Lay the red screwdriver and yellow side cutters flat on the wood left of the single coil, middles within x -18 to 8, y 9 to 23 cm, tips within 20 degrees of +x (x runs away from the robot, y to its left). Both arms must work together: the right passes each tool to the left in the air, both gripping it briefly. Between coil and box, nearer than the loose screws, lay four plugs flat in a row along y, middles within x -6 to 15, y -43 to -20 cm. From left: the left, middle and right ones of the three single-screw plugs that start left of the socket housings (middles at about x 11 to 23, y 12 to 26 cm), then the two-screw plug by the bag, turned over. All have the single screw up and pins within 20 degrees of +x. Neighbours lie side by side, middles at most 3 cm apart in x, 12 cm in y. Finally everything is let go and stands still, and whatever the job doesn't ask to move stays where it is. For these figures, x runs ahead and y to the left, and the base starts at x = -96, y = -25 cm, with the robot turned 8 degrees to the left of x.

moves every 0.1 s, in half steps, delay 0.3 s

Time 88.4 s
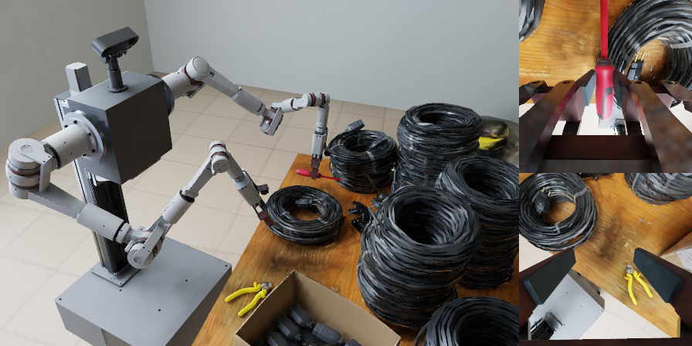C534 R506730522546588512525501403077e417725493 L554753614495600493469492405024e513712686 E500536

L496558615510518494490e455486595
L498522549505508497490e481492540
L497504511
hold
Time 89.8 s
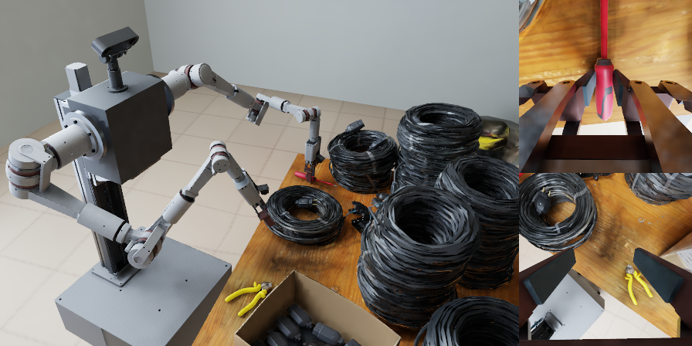C534 R507730523546588513525501403077e418725493 L554779647499600500452500412024e500716713 E500536

hold
L500500500500500500530
L500500500500500500530
L500500500500500500527
L500500500500500500508
hold
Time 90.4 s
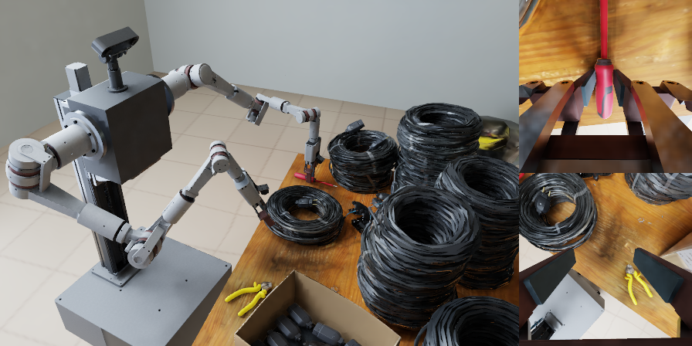C534 R507730523546588513525501403077e418725493 L554779647499600500452500412045e500716713 E500536

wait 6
L503480494e508494493
L510432476498498501500e529480477
L515380462e548462459
L516348459e557448450
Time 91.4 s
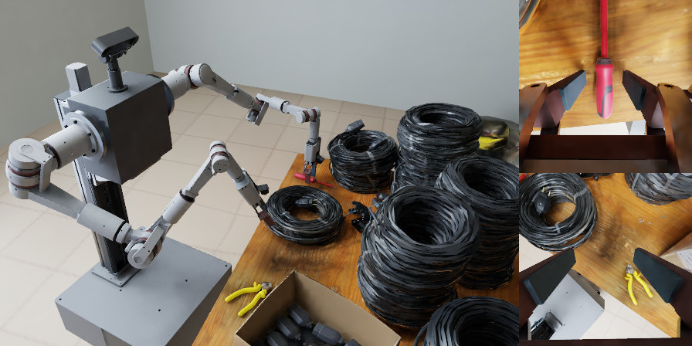C534 R507730523546588513525501403077e418725493 L554779647499600501452500412053e502715711 E500536

L511354466501502497500e553444455
L506400478e534458470
L506458490e514482488
L501492497
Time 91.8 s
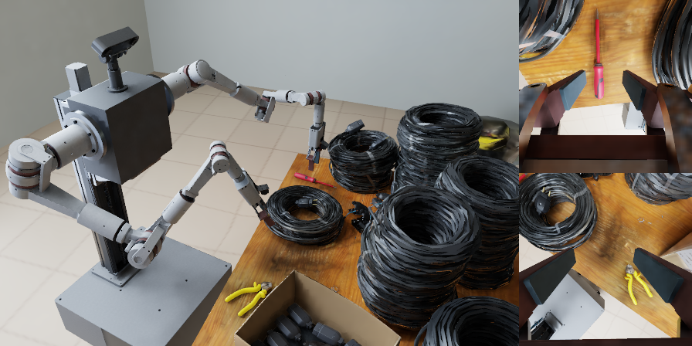C534 R507730523546588513525501403077e418725493 L556751640499600500453500412053e509708705 E500536

hold
hold
hold
R500510491498496501500e497504490
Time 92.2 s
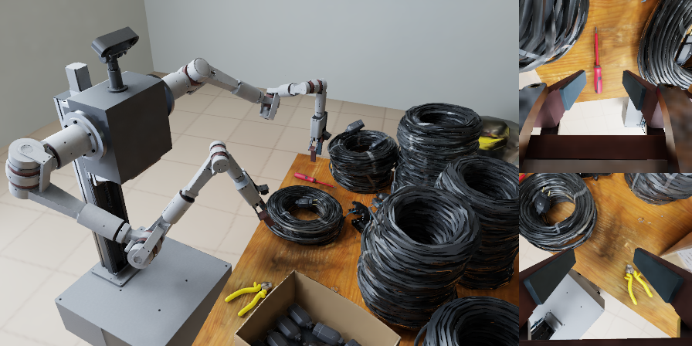C534 R507730522546588513525501403077e416726491 L557746638500600500452500412053e513704702 E500536

R496542463498486501500e479520462
R489582428499476503500e454542427
R475616397497470504500e430554404
R460630383499468503500e410558392
R445628382501470502500e397554393
R439616390500474500500e396542404
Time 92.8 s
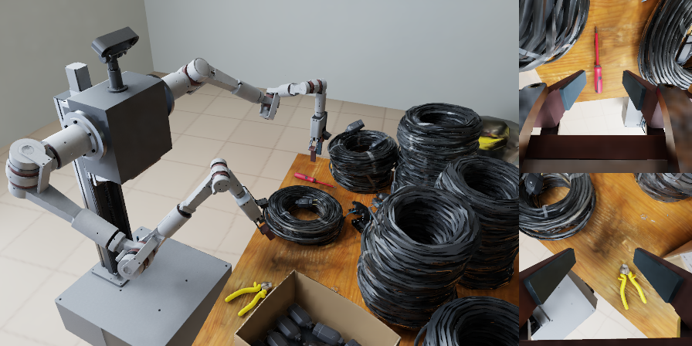C534 R505741513543588518539500408077e411731483 L557746639500600500453500412053e513704702 E500536

R443590410500482500500e411530426
R461556442501490502500e443516456
R482522476e477506483
R497504495
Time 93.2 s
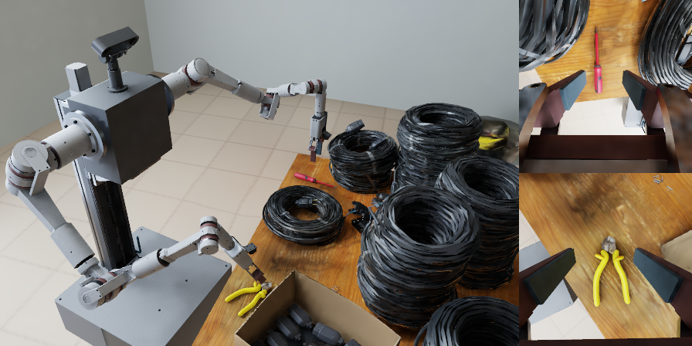C534 R495765491538588527559499419077e392740464 L557746638500600500453500412053e513704702 E500536

hold
hold
hold
R508518507e498506508
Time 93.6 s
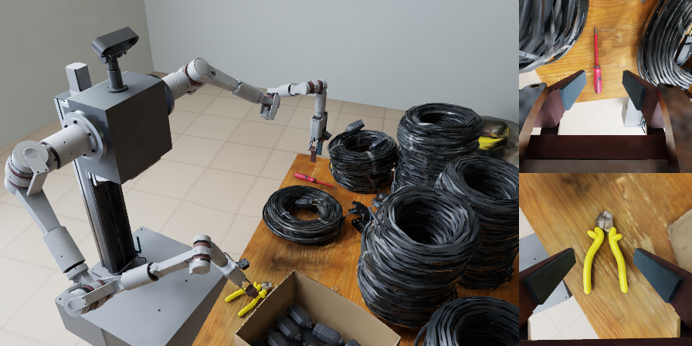C534 R491771486536589529561500421077e386743459 L557746638500600500452500412053e513704702 E500536

R524554519500504500500e498514522
R526560522e498514524
R511534515e499508514
R503508505
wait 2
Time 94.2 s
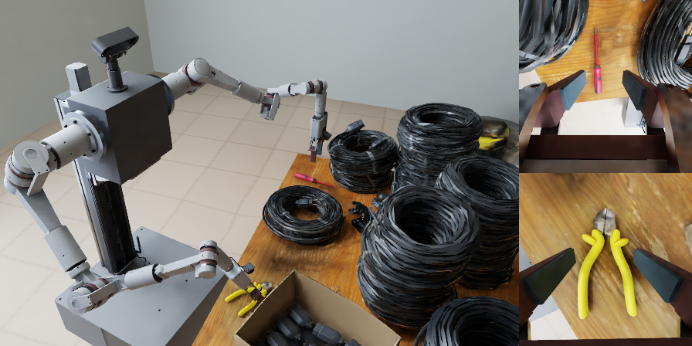C534 R494780489537589528560501420077e386744462 L557746638500600500452500412053e513704702 E500536

hold
R500498500500500500460
R500500500499500498460
R500500500500500500460
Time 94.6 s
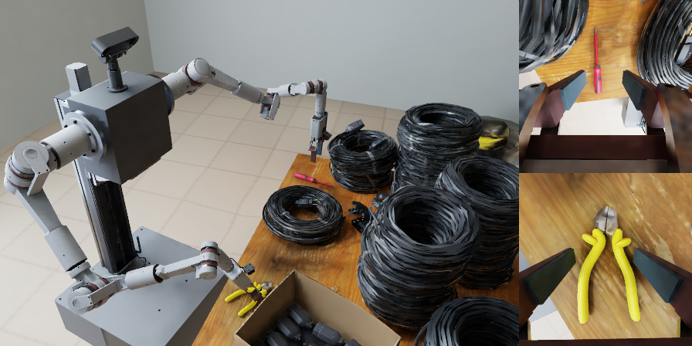C534 R495780490537589528560501420077e386744463 L557746638500600500452500412053e513704702 E500536

R500500500500500500460
R500498500500500500460
R498500501500500500460
hold
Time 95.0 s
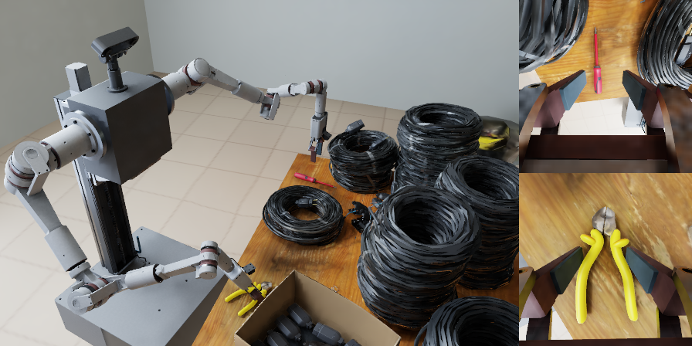C534 R495780489537589528560500420060e386744463 L557746638500600500452500412053e513704701 E500536

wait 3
R512488514500504500490e516496512
R544452553498514501490e555486549
R574408603498524501490e596468593
R588372639501532497490e615452626
R574360647502534496490e607440637
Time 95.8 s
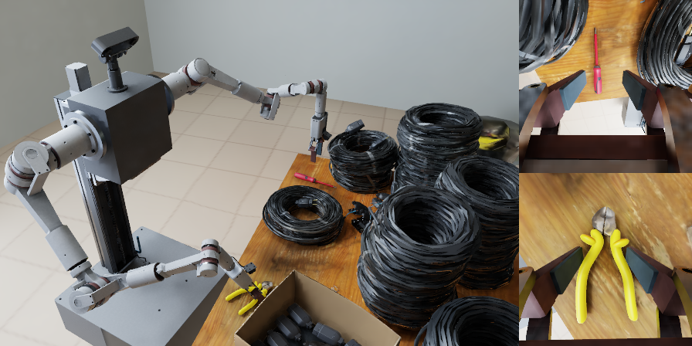C534 R498777492537590524555500416060e391742469 L557746637500600500452500412053e513704701 E500536

R550372633502530496490e583440623
R528414590501518497490e551456582
R509464541502506499490e520480535
R502492508
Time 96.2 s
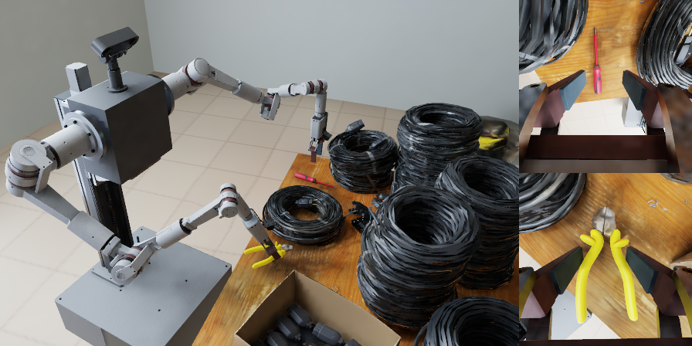C534 R513751520544589515532500405060e409735489 L557746638500600500452500412053e513704701 E500536

hold
hold
hold
hold
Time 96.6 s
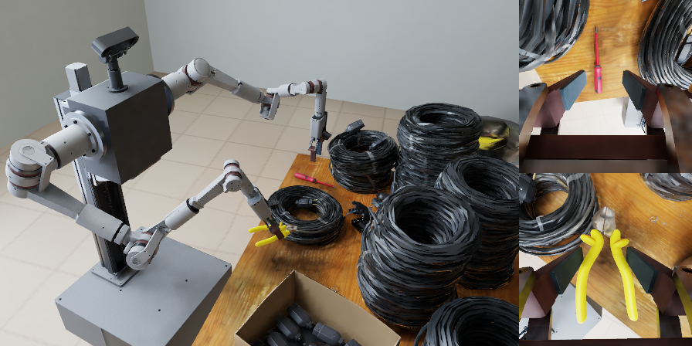C534 R514746525544589514530500405060e414730497 L557746638500600500452500412053e513704702 E500536

L502502492498498501500e501502493
L505508463497490502500e507512468
L506516425495480503500e515522437
L506520387492474507500e519528402
L501520355493468508500e521526374
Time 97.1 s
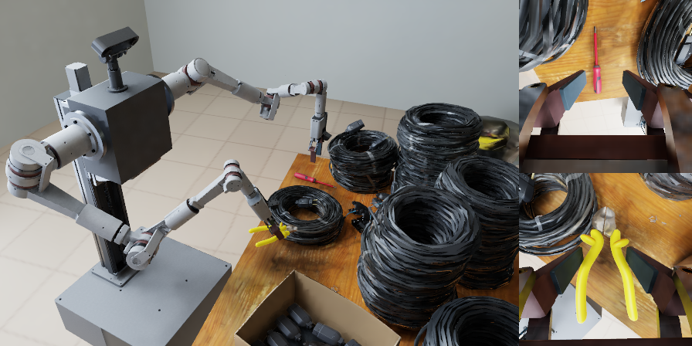C534 R514746525544589514530500405060e414730497 L557747636499600499456499410053e514706697 E500536

L492514326494464510500e518520348
L476506305496464509500e509510328
L459494291499464507500e500494315
L443480287503466505500e487478308
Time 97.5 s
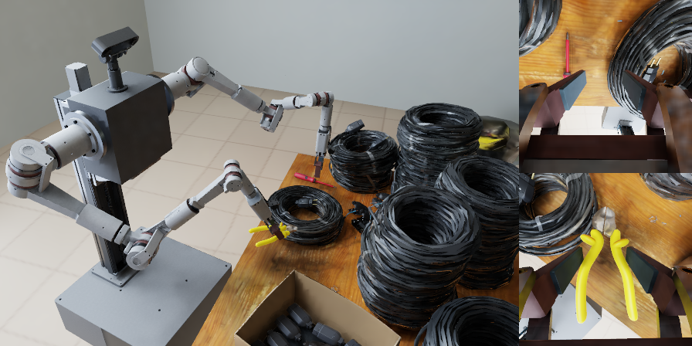C534 R514746525544589514530500405060e414730497 L557751608494600494480493402053e516710674 E500536

L429466290505468502500e473462311
L417456306506472499500e461450323
L413450328507476496500e451444342
L416450354508478493500e447444365
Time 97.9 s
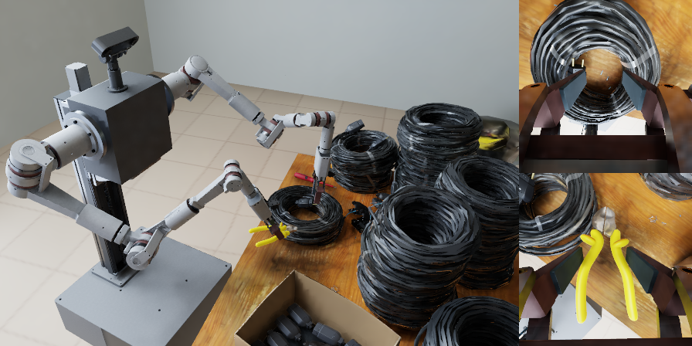C534 R514746525544589514530500405060e414730497 L547749565491600495508496400053e514707637 E500536

L424454384507482492500e449450393
L438462418504488491500e458462425
L462476453502494495500e474478457
L485490481e488490484
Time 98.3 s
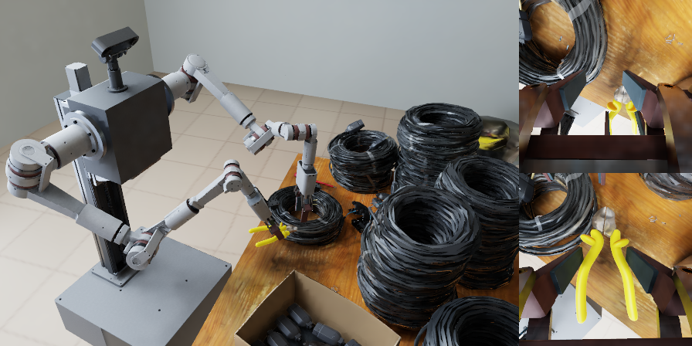C534 R514746525544589514530500405060e414730497 L532740537495600499524500403053e506698611 E500536

L498498497
hold
hold
hold
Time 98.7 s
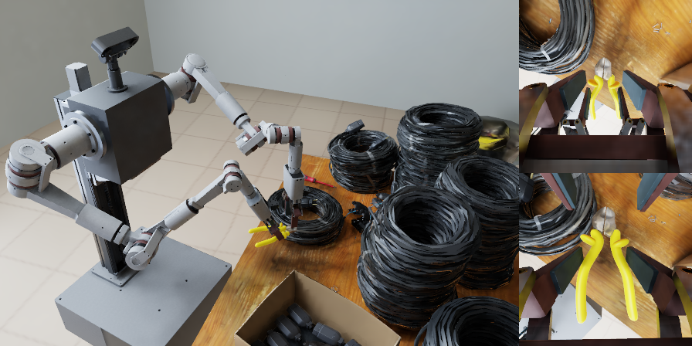C534 R514746524544589514529500404060e414730497 L524736527499600500528500404053e501694601 E500536

L504522503e500514504
L508564507500496500500e500540516
L508574509e497546520
L504540507e499524510
L499512503
hold
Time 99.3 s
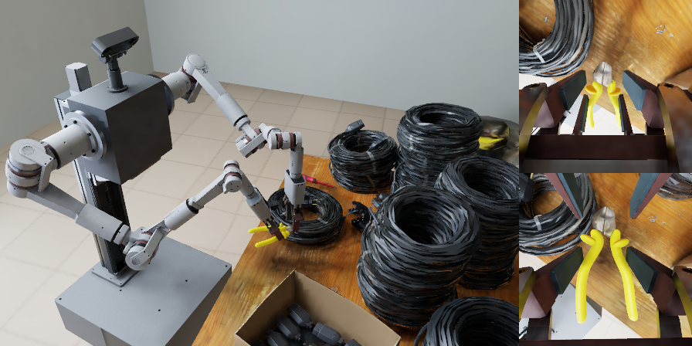C534 R514746524544589514529500404060e414730497 L526746528498600500530501405053e501697603 E500536

hold
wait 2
L500500500500498500460
L500500500500498500460
L500500500500500500460
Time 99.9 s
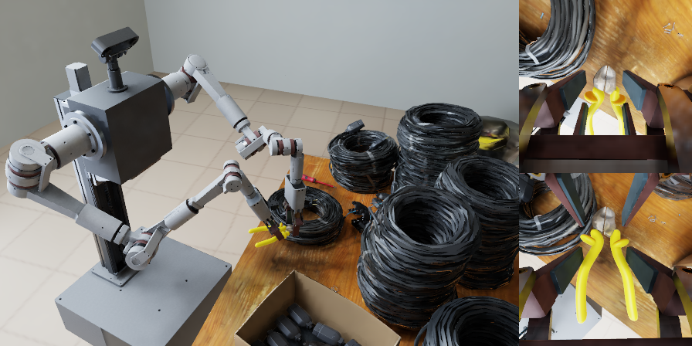C534 R514746524544589514529500404060e414730497 L526747528498600500530501405053e501700604 E500536

L500500500500500500469
L500500500500500500469
L500500500500500500469
hold
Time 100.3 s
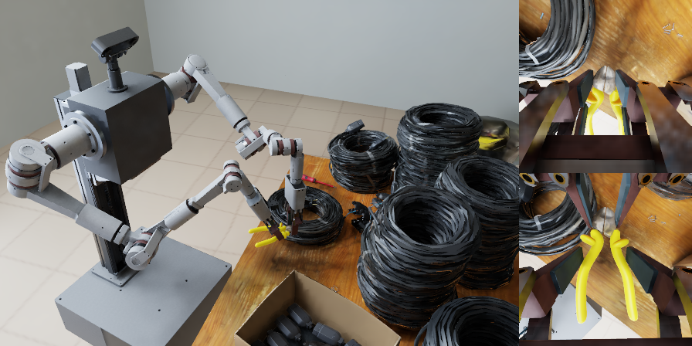C534 R514746524544589514530500404060e414730497 L526747528499600500530501405032e501700604 E500536

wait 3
R500500500500500500519
R500500500500500500519
R500498500500500500518
R500500500499500498507
R501500502
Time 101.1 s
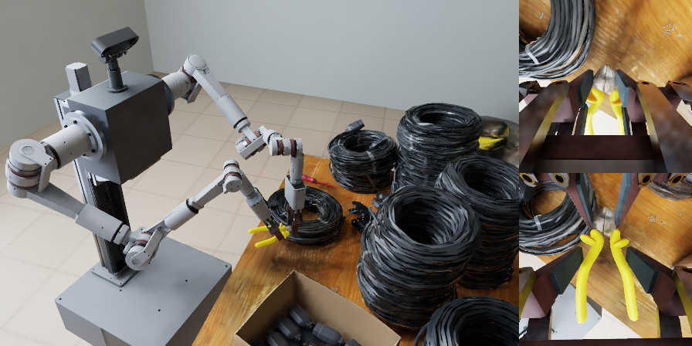C534 R514746524544589514529500404072e414730497 L526747528499600500530501405032e501700604 E500536

hold
hold
hold
hold
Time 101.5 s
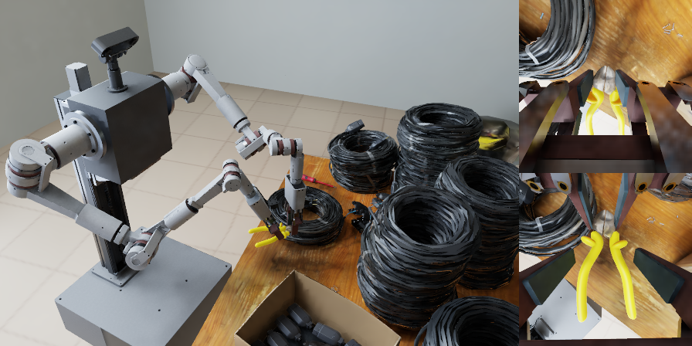C534 R514745524545588514529500404077e414729496 L526747528499600500530501405032e501700604 E500536

hold
hold
R482454492503498498500e507490487
R446374478510494494500e517472465
R439360470510494490500e519468460
R470428480505498493500e510484476
R494486494
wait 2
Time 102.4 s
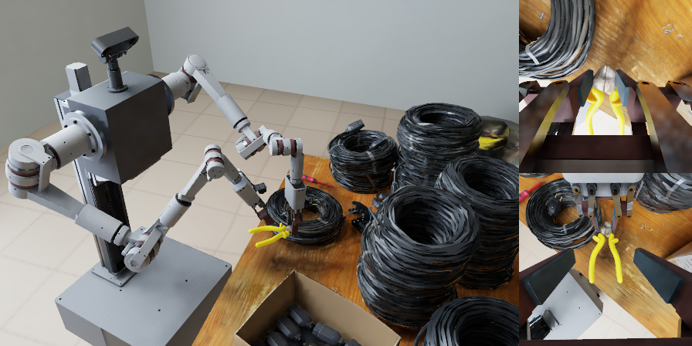C534 R505724520549585520533504406077e416726491 L526747528499600500530501405032e501700604 E500536

hold
R492500493502496499500e492508491
R468498476508490491500e468532468
R438500455512484480500e434562441
R409504441510480476500e408576426
R392506441505478476500e396574425
